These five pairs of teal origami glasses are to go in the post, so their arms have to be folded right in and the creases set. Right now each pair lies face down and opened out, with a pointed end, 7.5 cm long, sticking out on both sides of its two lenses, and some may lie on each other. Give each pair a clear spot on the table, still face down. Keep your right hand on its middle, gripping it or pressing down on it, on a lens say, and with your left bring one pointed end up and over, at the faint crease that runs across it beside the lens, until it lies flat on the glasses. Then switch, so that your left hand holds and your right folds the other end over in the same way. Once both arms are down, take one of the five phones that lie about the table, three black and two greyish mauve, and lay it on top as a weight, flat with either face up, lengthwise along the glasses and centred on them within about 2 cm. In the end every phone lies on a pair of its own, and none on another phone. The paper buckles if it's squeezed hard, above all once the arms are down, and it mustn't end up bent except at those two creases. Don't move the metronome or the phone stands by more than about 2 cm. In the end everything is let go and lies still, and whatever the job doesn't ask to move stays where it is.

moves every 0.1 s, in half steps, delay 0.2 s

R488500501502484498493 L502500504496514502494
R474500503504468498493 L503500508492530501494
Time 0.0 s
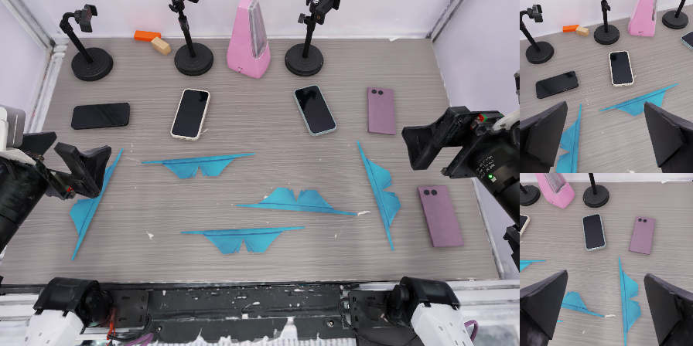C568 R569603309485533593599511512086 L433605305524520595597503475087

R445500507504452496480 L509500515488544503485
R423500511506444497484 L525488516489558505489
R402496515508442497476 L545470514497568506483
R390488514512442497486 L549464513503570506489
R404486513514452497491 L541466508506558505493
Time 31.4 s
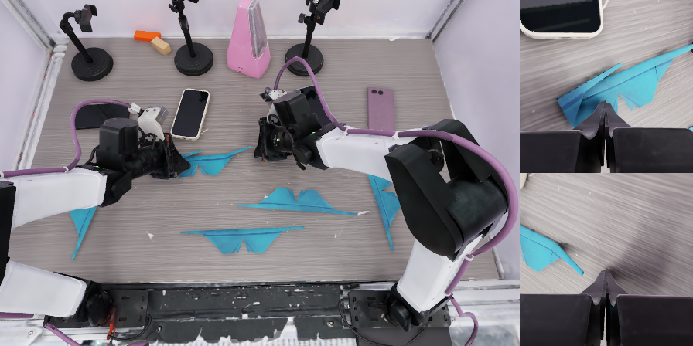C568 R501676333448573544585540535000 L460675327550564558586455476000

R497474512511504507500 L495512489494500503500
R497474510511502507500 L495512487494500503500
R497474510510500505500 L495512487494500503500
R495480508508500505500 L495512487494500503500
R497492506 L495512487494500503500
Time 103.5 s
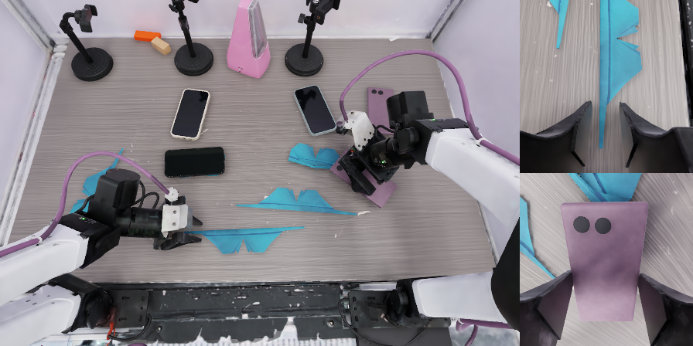C568 R561669316472593522564501577072 L474670282588548502504498400032

R409480566509460507490
R418480554509462507490
R442480539507472507490
R451482531507472507490
R455480530505470509490
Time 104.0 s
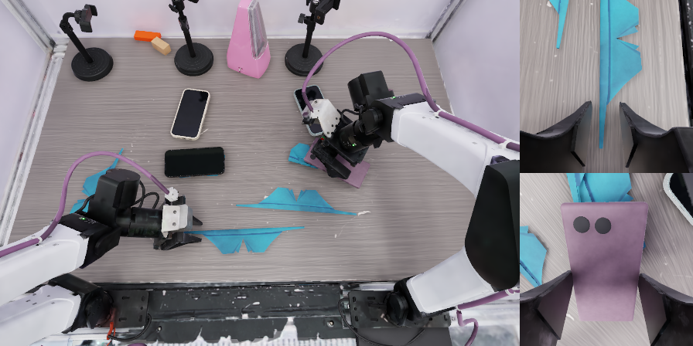C568 R547669325467593518548500588072 L474670282588548502504498400032

R453482532505468509490
R451482529507470509490
R456482524507474509490
R464482519505478509490
R466482521505478509490
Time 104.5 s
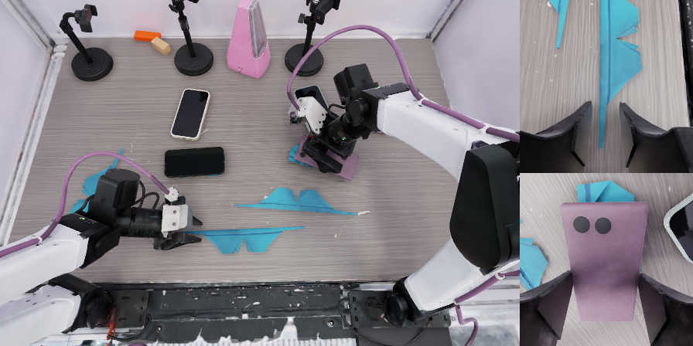C568 R542669327465593513536501593072 L474670282588548502504498400032

R468484523505476509490
R466486523507472509490
R464488521507470509490
R468486517507476509490
R472482517505482509490
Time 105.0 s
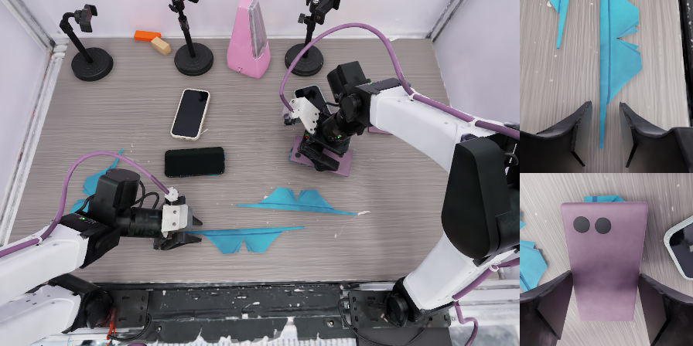C568 R540670328463593509527501596072 L474670282588548502504498400032

R476480516505488509490
R478480518505490509490
R478480516505490509490
R478480516505492509490
R481482514505492507490
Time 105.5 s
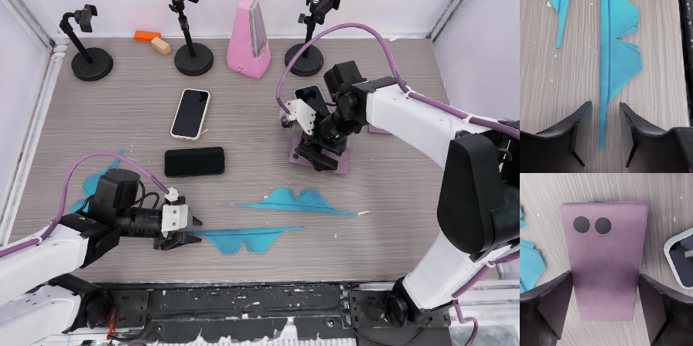C568 R539670329462592507522501597072 L474670282588548502504498400032

R485490507504496504490
R492496501
hold
hold
hold
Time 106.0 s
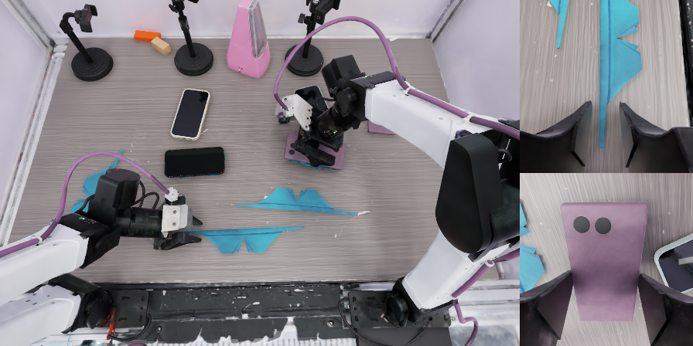C568 R536668330459591508519500598072 L474670282588548502504498400032

hold
R502514500500500496490 L500504502
R502528500499500490490 L499508506502500502500
R502538500497500488490 L497518508504502504500
R504542502500500484490 L495528508501502506500
R507536509502502484490 L496528504499502506500
R509526513505504486490 L496522502500502504500
R511516513507504489515 L498514500500502504500
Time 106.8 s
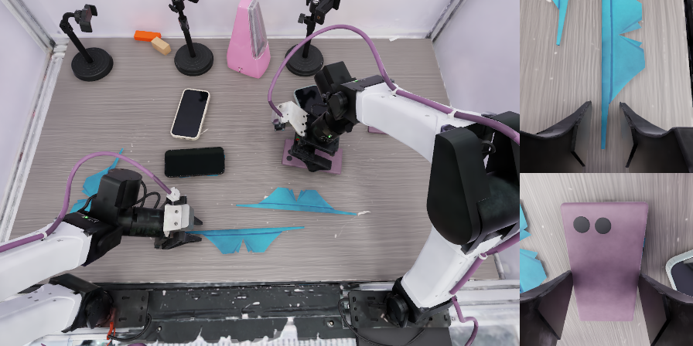C568 R535674329463593503517503598072 L473673283587550502504497400032

R511508513507504491515 L498514498
R509506513507504493513 L496514496496502504500
R509506509505504492500 L499514494496502504500
R507476511510504497500 L499512494496502502474
R507446515518504500500 L499510494496502502474
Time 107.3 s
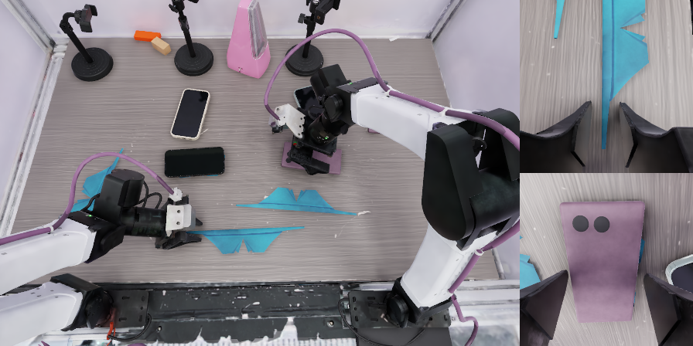C568 R535675329465593504517502599085 L473674283586550502504497400032

R505446513516504500500 L497510494496502502483
R494430499517504512489 L497510492
R486428483514502523489 L497510492
R468442455509502531470 L498494498502502500500
R452460431505500535477 L500478502510500499500
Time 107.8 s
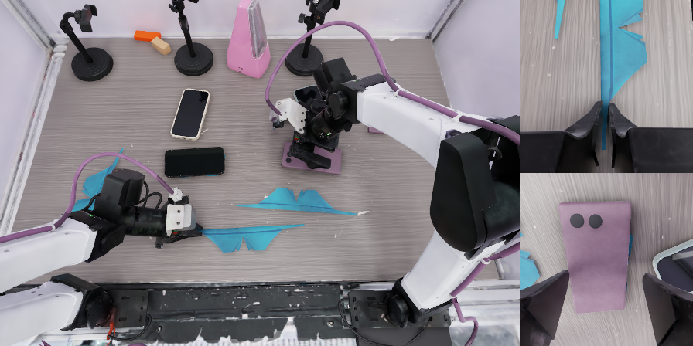C568 R535667332462592512517494598075 L473674283587550502503498400008

R442478418501500536484 L501462508516500496500
R450490439499500528500 L503464510516500496500
R449494443500500526483 L503452506510500497500
R447494445502502526483 L502446500
R441498428501502528488 L502426500
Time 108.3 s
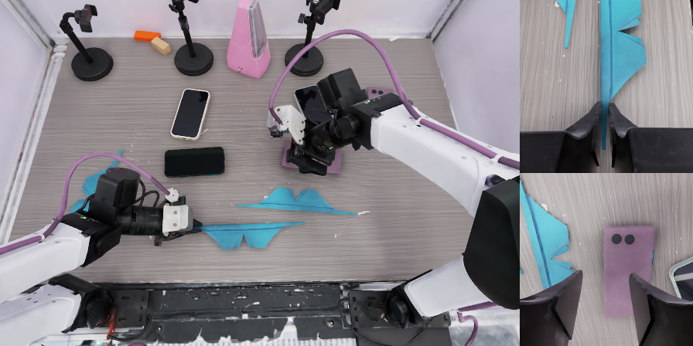C568 R526661320447583514516494598048 L473670284588548505503504400008

R449496441502502524500 L505428509
R447492447504504524483 L498426504500504500500
R446492451503504526483 L488428495494506501500
R440498434502504526488 L485414491494510501500
R453496445502504522500 L491422491498510498500
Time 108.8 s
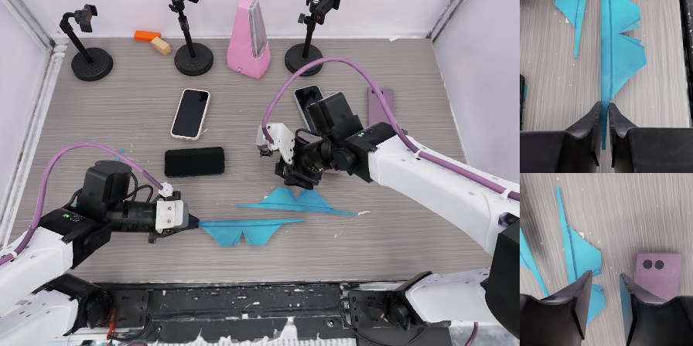C568 R516661309437576514516495599020 L472660285587550505504504400008

R451492449502506524480 L472444473494516495500
R448492451504506524480 L452468459490522497500
R442496438502506526489 L434474456488526495500
R454496453502506520500 L456472458493526493500
R456496460504510522500 L471494451495530489500
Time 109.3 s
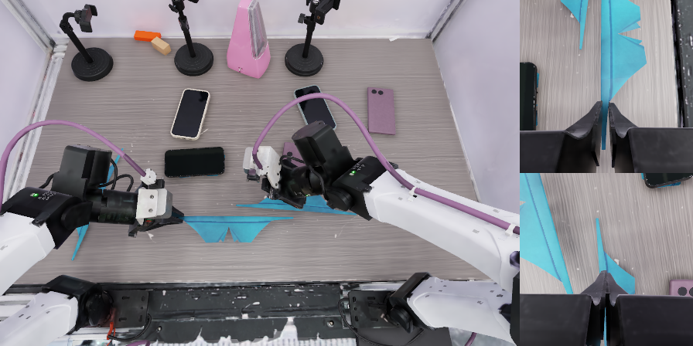C568 R505661295428568511513498599000 L463653285584553502501501400008

R455494462506512523500 L480512452499530488500
R447498447505510527500 L477528464497526488500
R457494462506510523500 L484520478499518488500
R455494470507512527500 L496528482503514490500
R453496469507514529500 L504540484505510492500
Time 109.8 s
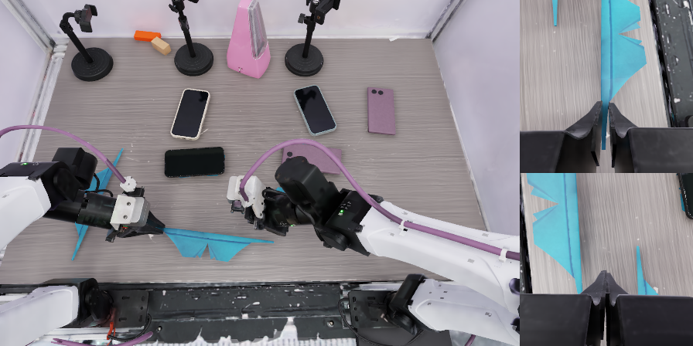C568 R496662282421561508510500599000 L456659280585552488489495401008

R444502452507512533500 L505558486503506494500
R457504466505512527500 L505548494503504494500
R458514474505514533500 L503538506507502495500
R460518480506516539500 L503528510508500497500
R459524470506514541500 L503526506506500497500
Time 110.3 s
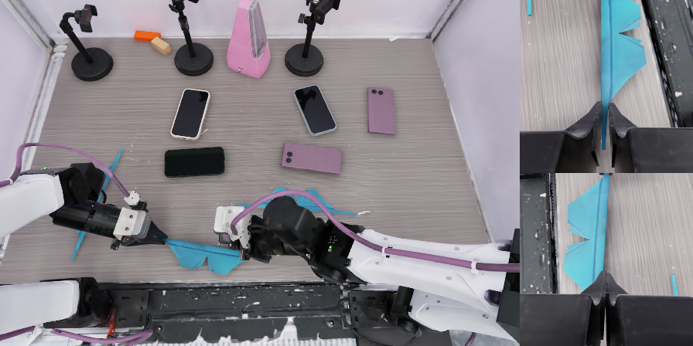C568 R487663273414550509510499599000 L456668277585550483484495401008

R469506483505512535500 L504516502
R474488503507514537500 L504512502
R480480520507514537500 L504510500501500494500
R491500515505512529500 L504510498499500492500
R503510508504510516500 L505510492495500493500
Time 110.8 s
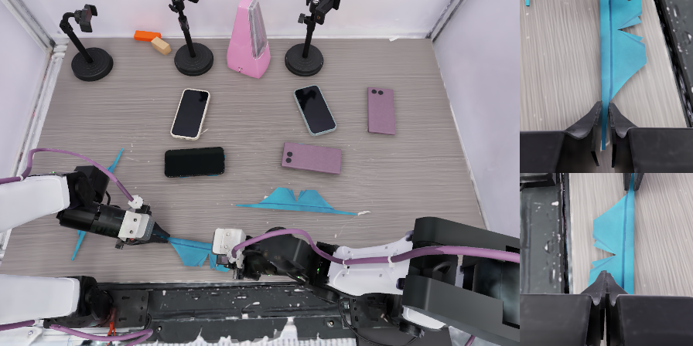C568 R481671267408537511511500599000 L456673278585550485483499401008

R505498509505508513500 L505506490493500493500
R507492509505508511500 L507498491493498493500
R513504507504508504500 L505498490494500495500
R518514506502508500500 L503498490
R520516504500508498500 L503500490
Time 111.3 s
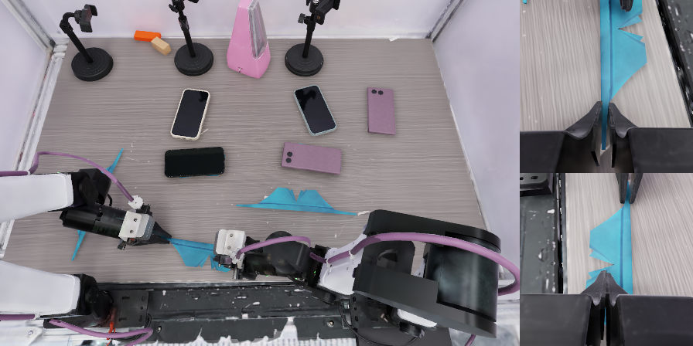C568 R479674267406533512512500599000 L456674278587548484484497401008

R520514504500508498500 L503500490
R522518504500508496500 L501500490
R522518504500508496500 L501500490
R524518504500508496500 L501500490
R524518504500508496500 L501500490
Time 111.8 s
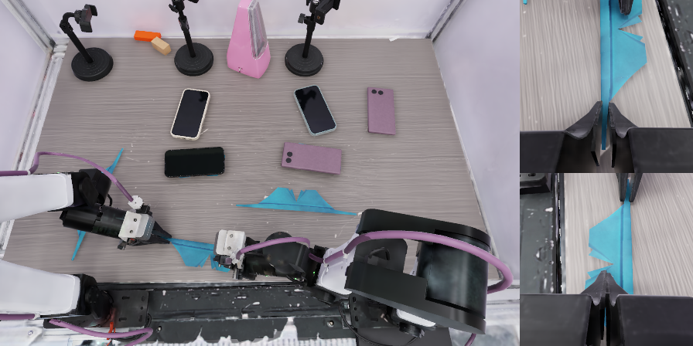C568 R479674267406533512512499599000 L456674278587547484483498401008

R524516504500508496500 L501500490494500499500
R524516502500508496500 L501498492494498499500
R524516502498508496500 L501500492494498499500
R522516504499506494500 L501500492
R516516504499506494500 L498500496
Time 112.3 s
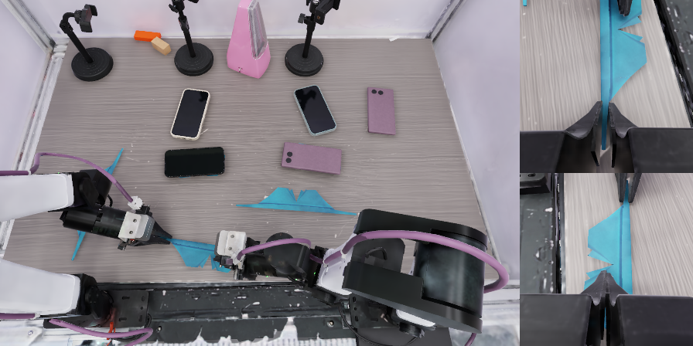C568 R480674267406532513513499599000 L456674278587546484483497401008

R512516503499504494500
R512516503499504494500
R510514501499502494500
R508514501499502494500
R508514501499500494500
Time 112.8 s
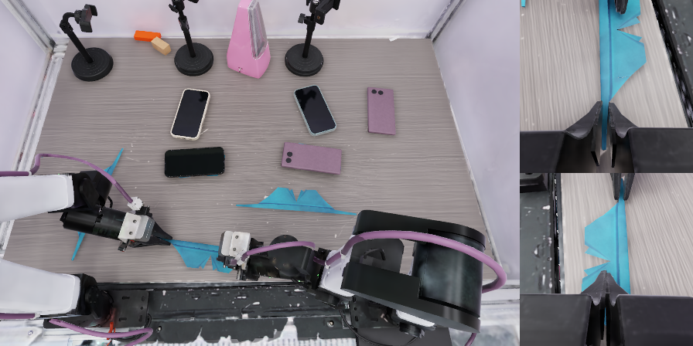C568 R481675268406532515515499599000 L456674277587546484483497401008

R506514499499500494500
R506514499499500494500
R506512499499500494500
R506512499499500494500
R506512499499500494500
R506510501
R506510501
R504510498
R504510498
R504510498
R504510498
R504508498
R504508500
R504510498
R504508498
R504510498
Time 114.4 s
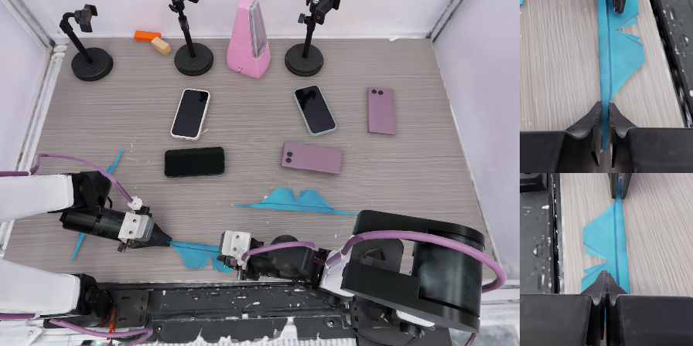C568 R481675268406532515515499599000 L456674277587546483484495401008

R504508498 L495496506502500516500
R504508500 L491492509505498533500
R504510498 L494486518510498545500
R504510498 L498484526513498551500
R504508498 L499488528511496553500
R504508498 L499490530507494555500
R504508498 L501488528507492555500
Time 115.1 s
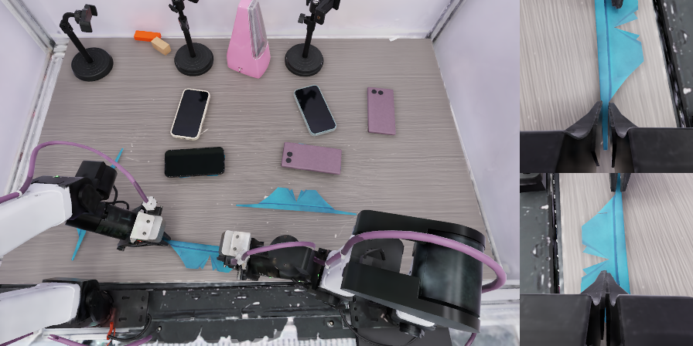C568 R481675268407532515516499599000 L457672276574565483483493402008

R504508496 L502488526507492555500
R504508498 L504492520507494553500
R504508498 L505494515505496551500
R504508498 L503496514505496535500
R504508496 L498498516504496520500
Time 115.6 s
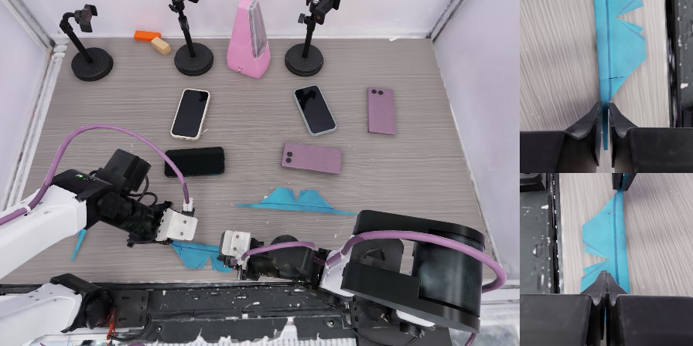C568 R481675268407532515516499599000 L458671277548586481484487402008

R504508496 L497496514505496509529
R504508496 L499494514506498505529
R504508496 L507492515506500501523
R504508496 L516490518509502493500
R504508498 L495488514504488482500
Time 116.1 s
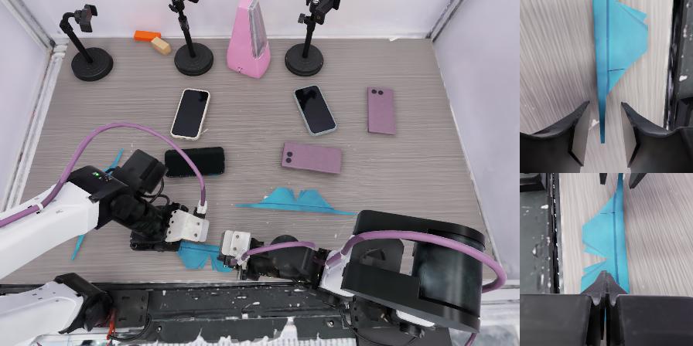C568 R481675268407532515516499599000 L455672276537591481488484402036

R504508498 L467488507500474476500
R504508496 L443488507499464472500
R502508496 L440494492495470471500
R502508496 L456502482493482473500
R504508496 L476504482491482471500
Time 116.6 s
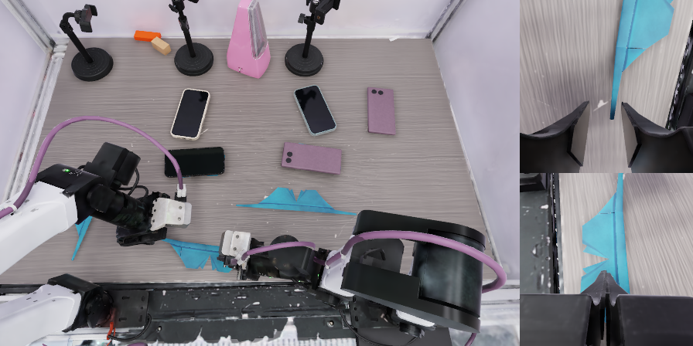C568 R481675268407532515516499599000 L446670281545589492509487401036

R504508496 L485506485493476469500
R504508498 L501504490491468467500
R504508498 L513504495491464465500
R504508498 L524502496491462465482
R502508496 L526502498493456465482
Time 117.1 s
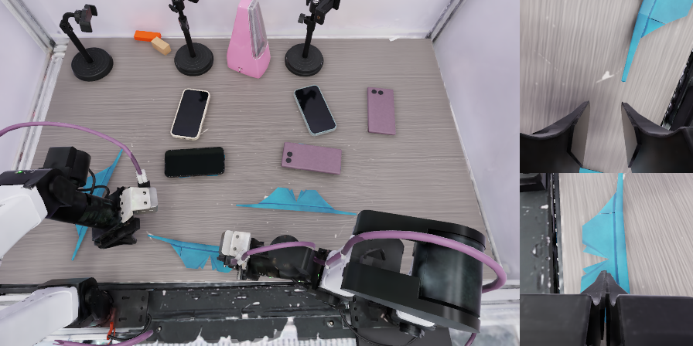C568 R481675268407532515516499599000 L438670282555583500528481406036

R502508496 L526502500493452465469
R502508496 L526500506497450466481
R504508496 L531498509501458468490
R504508496 L535498509503468472500
R504508498 L537500510502474474500
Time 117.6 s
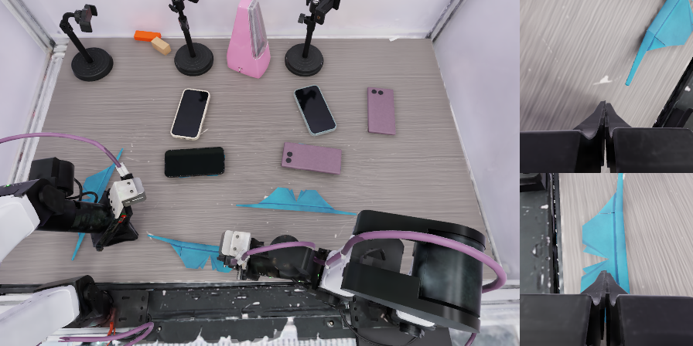C568 R481675268407532515516499599000 L439671281564576512551470420000

R504508496 L537500510502476476500
R504508498 L535502507504478478500
R502508496 L531498507506486482500
R504508496 L527496507507494485500
R504508496 L524494506507500487500
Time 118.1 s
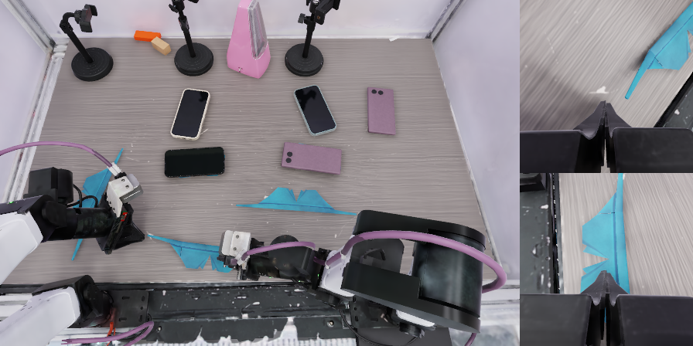C568 R481675268407532515516499599000 L442673281565573521562465430000

R504508498 L520496502505502486500
R504508498 L520496500505504486500
R502508496 L520496500505504486500
R502508496 L518498500505504488500
R504508496 L512498499505504492500
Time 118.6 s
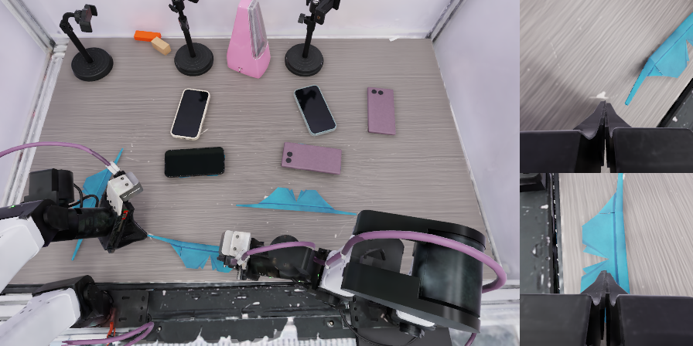C568 R481675268407532515516499599000 L443672282567570523562464430000

R504508498 L508498501
R504508496 L504498500
R502508496
R502508496
R504508496
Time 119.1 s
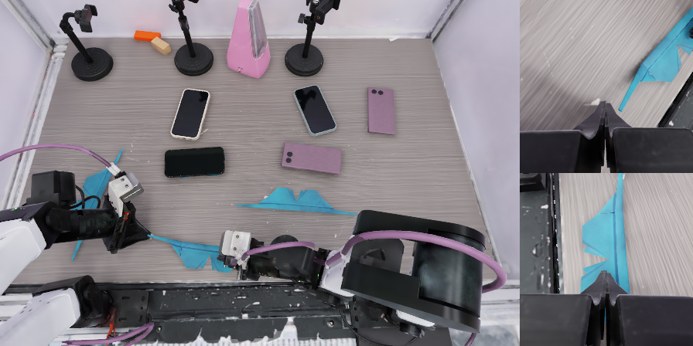C568 R481675268407532515516499599000 L445672282570567524560463429000

R504508496
R504508496 L506502499498498502500
R504508498 L513504495498496502500
R504508498 L518490500498496504500
R504508496 L515476507498494504500
R502508496 L515468515499492506500
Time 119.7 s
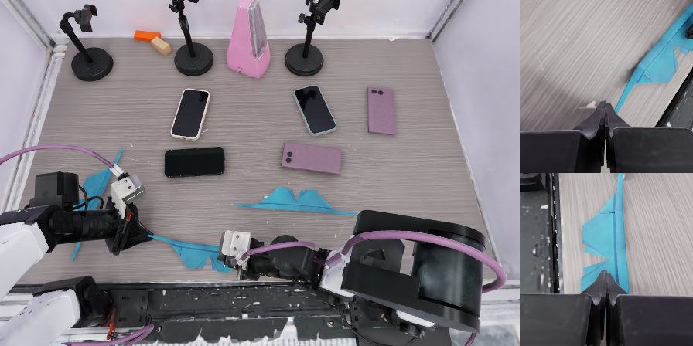C568 R481675268407532515516499599000 L447672281571567523558463428000

R504508496 L514466521499488506500
R504508498 L525476516499486508500
R504508498 L535488511499486508500
R504508496 L543496512501486506500
R502508496 L543506514501484506500
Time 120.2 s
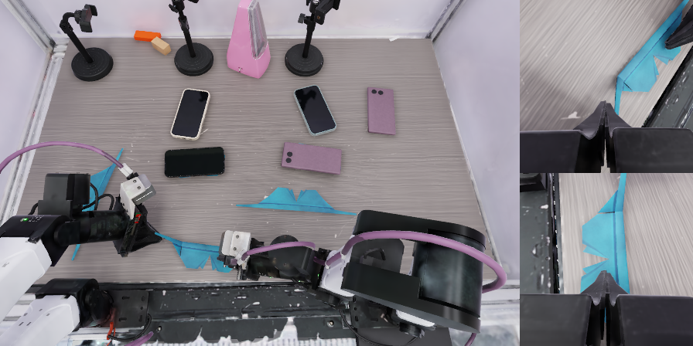C568 R481675268407532515516499599000 L454667280572566521557462427000

R502508496 L540514518499482506500
R504508496 L542516526501482506500
R502508496 L537522532503482506500
R504508496 L531528535505484507500
R504508496 L517528536508484505500
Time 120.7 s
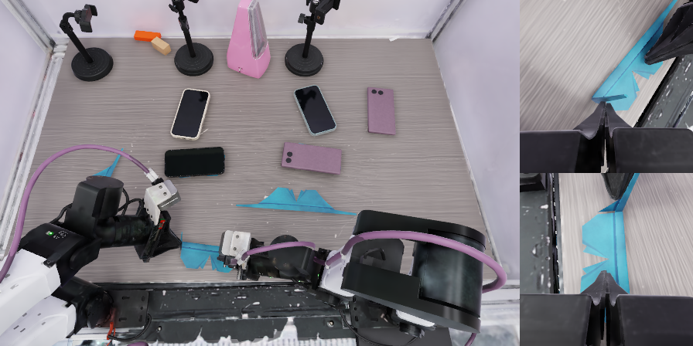C568 R481675268407532515516499599000 L465669277572567518555461426000

R504508498 L509526535510486505500
R504508496 L501520534512486503500
R504508496 L499516530510488505500
R502508496 L496516526510490505500
R504508496 L492518523507492507500
